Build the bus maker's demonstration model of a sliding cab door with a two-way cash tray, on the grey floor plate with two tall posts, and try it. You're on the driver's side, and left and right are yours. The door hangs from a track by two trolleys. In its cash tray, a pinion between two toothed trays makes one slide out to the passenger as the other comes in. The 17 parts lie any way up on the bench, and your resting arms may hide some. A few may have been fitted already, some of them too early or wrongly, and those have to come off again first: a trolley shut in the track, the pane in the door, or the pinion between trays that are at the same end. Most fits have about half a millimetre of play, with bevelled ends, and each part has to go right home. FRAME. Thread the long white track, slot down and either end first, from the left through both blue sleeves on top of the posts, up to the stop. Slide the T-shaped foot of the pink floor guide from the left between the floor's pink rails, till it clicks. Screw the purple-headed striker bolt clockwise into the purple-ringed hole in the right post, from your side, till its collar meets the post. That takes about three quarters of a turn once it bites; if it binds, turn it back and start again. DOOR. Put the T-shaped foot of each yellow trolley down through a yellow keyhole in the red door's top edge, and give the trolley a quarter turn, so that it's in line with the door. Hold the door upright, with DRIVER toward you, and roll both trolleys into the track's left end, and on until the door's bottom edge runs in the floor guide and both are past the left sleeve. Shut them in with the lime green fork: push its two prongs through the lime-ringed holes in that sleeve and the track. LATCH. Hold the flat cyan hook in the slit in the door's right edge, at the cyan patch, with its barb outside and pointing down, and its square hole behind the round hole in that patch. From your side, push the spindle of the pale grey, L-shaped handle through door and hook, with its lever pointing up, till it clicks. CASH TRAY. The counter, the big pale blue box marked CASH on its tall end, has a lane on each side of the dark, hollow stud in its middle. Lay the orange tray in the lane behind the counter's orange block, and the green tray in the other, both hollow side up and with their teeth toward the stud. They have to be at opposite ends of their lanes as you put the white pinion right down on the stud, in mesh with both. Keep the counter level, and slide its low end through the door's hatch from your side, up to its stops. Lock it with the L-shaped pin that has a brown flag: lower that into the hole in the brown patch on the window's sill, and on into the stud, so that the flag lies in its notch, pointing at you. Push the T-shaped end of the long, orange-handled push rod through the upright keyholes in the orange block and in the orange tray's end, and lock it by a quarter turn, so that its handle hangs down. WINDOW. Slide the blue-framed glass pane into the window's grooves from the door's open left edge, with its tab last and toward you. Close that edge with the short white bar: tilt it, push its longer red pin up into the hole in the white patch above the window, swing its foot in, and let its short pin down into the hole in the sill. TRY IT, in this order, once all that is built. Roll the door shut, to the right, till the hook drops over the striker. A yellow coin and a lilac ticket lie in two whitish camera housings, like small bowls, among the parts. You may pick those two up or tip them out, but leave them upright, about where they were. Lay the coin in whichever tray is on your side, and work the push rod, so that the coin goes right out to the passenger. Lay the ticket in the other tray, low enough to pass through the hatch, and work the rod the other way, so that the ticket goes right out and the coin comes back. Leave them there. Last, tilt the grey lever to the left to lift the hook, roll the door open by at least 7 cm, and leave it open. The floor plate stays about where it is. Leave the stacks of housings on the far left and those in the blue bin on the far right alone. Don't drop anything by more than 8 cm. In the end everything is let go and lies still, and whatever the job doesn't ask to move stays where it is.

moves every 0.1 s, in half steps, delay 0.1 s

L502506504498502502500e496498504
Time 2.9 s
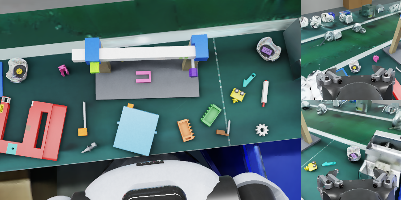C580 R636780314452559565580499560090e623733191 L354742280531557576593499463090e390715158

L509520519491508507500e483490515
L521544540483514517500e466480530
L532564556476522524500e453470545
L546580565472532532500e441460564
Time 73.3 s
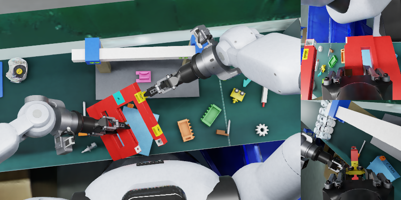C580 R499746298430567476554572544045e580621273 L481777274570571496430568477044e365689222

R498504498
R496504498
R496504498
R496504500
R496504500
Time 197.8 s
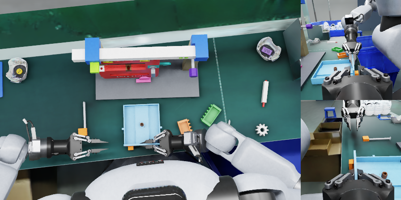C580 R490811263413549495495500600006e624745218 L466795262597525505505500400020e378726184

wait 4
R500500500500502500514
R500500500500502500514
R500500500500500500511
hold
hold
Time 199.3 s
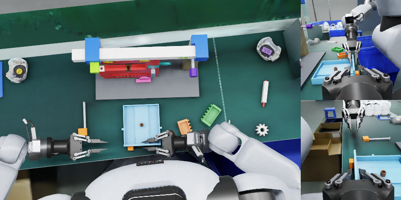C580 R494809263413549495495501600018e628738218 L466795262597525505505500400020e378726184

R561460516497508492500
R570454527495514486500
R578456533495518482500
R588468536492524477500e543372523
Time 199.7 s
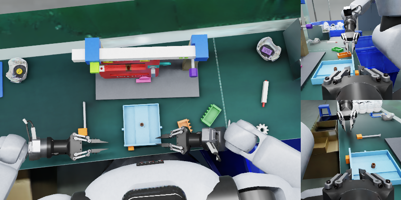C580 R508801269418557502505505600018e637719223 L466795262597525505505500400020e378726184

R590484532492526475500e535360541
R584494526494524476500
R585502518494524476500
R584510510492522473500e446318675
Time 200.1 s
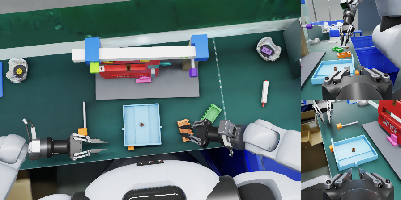C580 R526799277429569516527506596018e640688239 L466795262597525505505500400020e378726184

R604524507490530469500
R605524519494538470500
R589524514494532474500
R570522509495526480500
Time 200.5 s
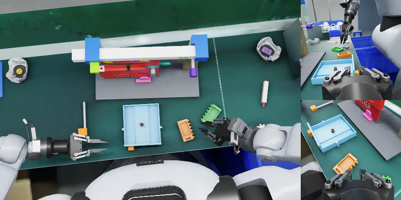C580 R546804281451583526550503586018e634667257 L466795262597525505505500400020e378726184

R548516507497518486500
R528510502499510492500
R512504503
hold
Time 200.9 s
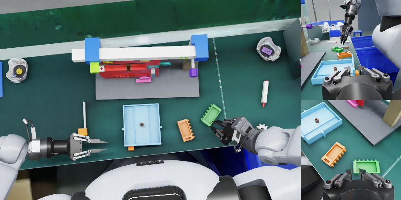C580 R553807282459586529558500582018e633665257 L466795262597525505505500400020e378726184

hold
hold
R496516502
R490528505
R489528509498502500500
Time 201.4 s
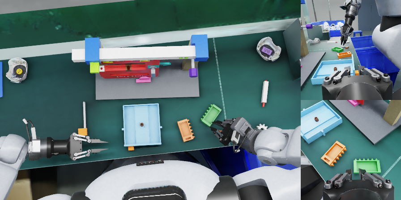C580 R552810282459587528558501582018e635669255 L466795262597525505505500400020e378726184

R491522509
R493518510
R495514508
R495512508
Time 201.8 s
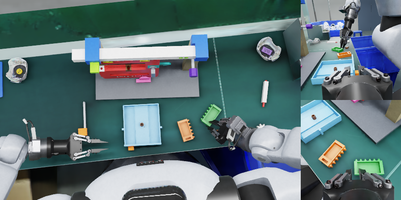C580 R551813283459587528558501581018e639678250 L466795262597525505505500400020e378726184

R496510506
R496510506
R496510506
R498508506
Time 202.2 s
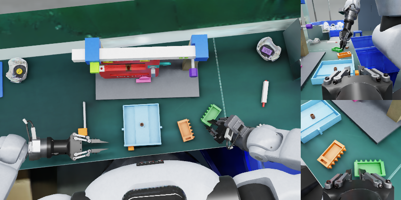C580 R550816283459587528558501581018e641684245 L466795262597525505505500400020e378726184

R498506506
R500502504
hold
R502500502502500500482
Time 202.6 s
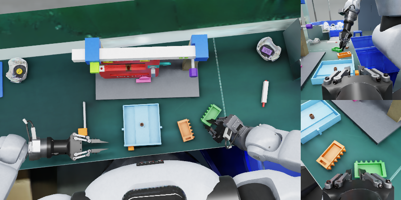C580 R549816284459587528559501581018e641688241 L466795262597525505505500400020e378726184

R502500500500500500482
R502502498500500500490
R502502500500500500493
R502502500500500500493
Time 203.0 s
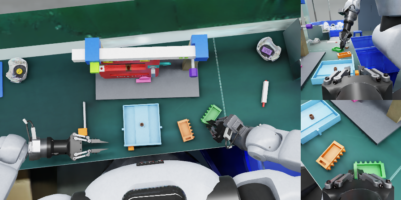C580 R549816284459587529558501581007e641685244 L466795262597525505505500400020e378726184

R502502500500500500493
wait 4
R500486500
R500472500
R480456499500492500493
R464450496500486500493
R440452496502478502493
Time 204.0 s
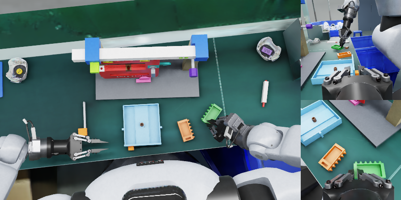C580 R548811284459587527556501583007e639679250 L466795262597525505505500400020e378726184

R424458497502472502493
R418468498502470504493
R418474500502470504493
R410486498500468502493
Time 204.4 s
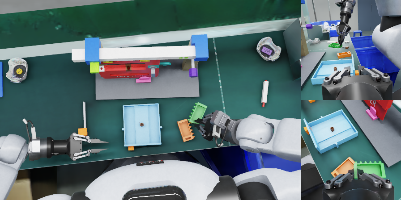C580 R533804283454587517537501593007e635680259 L466795262597525505505500400020e378726184

R400494495500462502493
R394510493502458502493
R392522495502458500493
R406526495500464500493
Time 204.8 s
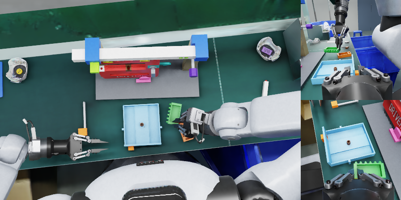C580 R513805281451587504510501599007e619679285 L466795262597525505505500400020e378726184

R424522501500470502493e425528571
R452516503502482502493e457524537
R468508504502490502493
R482502499
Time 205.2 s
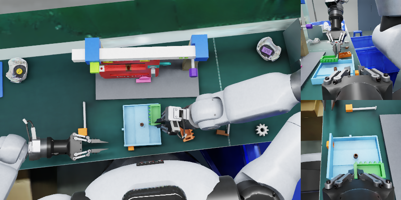C580 R503808281451587497496501600007e607683298 L466795262597525505505500400020e378726184

R492500501
hold
hold
hold
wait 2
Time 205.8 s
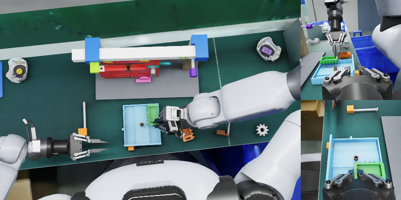C580 R502809281450587496494501600007e605683299 L466795262597525505505500400020e378726184

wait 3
R496504498
R494508498
R496508498
R498508500
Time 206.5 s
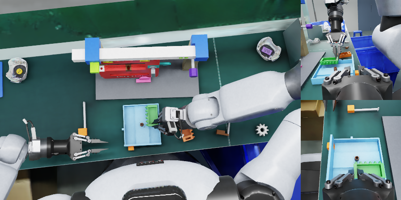C580 R501810280450587496494501600007e604684300 L466795262597525505505500400020e378726184

R498510500
R498508500
R502508502
R504510502
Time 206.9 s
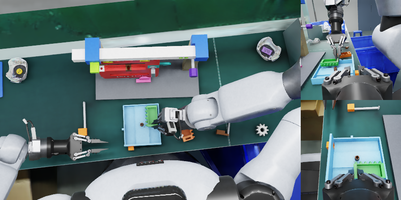C580 R501811281450587496494501600007e604686300 L466795262597525505505500400020e378726184

R506508500
R504508498
R502510500
R502510500
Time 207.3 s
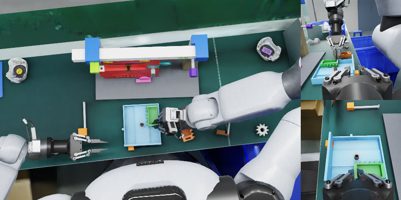C580 R501813281450587496494501600007e603686300 L466795262597525505505500400020e378726184

R502508504
R499506508
R500504506
hold
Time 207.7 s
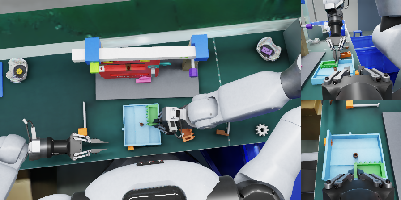C580 R501815282450587496494501600007e603687301 L466795262597525505505500400020e378726184

hold
hold
R500500500500498500514
R500500500500498500509
R500500500500500500506
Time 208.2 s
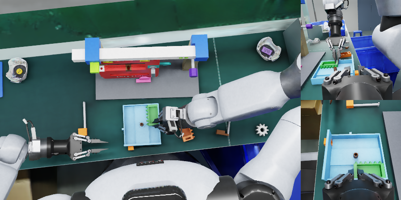C580 R501815282450587496494501600015e603687301 L466795262597525505505500400020e378726184

hold
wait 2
R504488500
R510478501
R524470500500498500500
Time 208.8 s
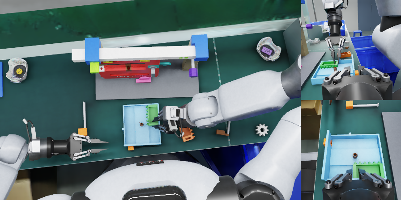C580 R502813282450587496494501600015e605685299 L466795262597525505505500400020e378726184

R534468498500494500500
R552472504500490500500
R564478508500486500500
R583490514500482500500
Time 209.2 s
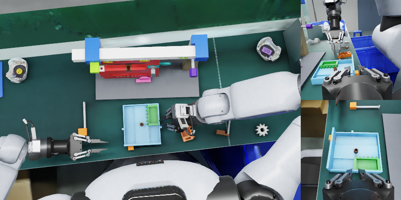C580 R511807282450586492486501599015e612677292 L466795262597525505505500400020e378726184

R597498521500478500500
R591504522502482498500e544480447
R575504521502486498500e537490456
R547502511500492500500
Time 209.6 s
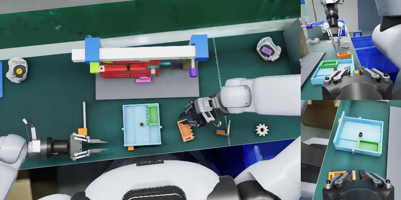C580 R526806284451586485472501596015e619672284 L466795262597525505505500400020e378726184

R531502512500496498500
R516500503
R506500502
hold
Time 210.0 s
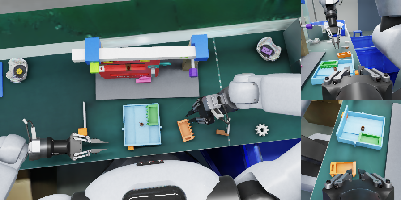C580 R532806286452586484469501595015e621671281 L466795262597525505505500400020e378726184

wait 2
R496518498
R492530495
R492530495
R492524497
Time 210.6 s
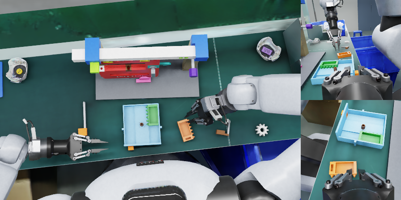C580 R531811285453586484469501595015e619674284 L466795262597525505505500400020e378726184

R492520499
R492516499
R492512499
R492510499
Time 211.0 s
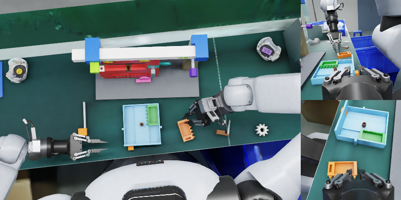C580 R529814285453587484469501595015e618676287 L466795262597525505505500400020e378726184

R492512499
R494510500
R496508500
R496506500
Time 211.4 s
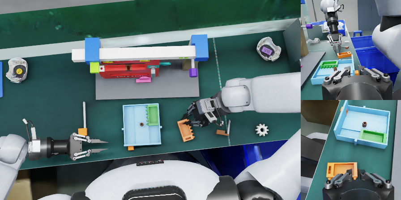C580 R528816284453586483469501595015e616677288 L466795262597525505505500400020e378726184

R498504502
hold
R498500502502498500484
R498500502502498500484
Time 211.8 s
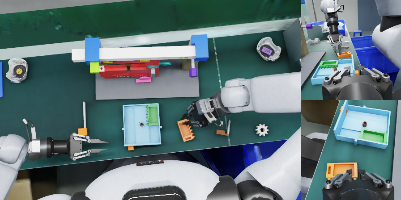C580 R528816284453586484469501595012e616678289 L466795262597525505505500400020e378726184

R498500502500500502492
R500500500500500502493
R502500500500500500493
R500500500500500500493
